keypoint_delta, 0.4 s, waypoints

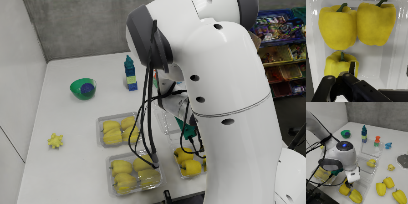R 194 762 599, 3 100 2, -24 -1 97, 83. Camera 860, 0 66 75, 100 0 0

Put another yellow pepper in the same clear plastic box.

R672477509446498490543501501
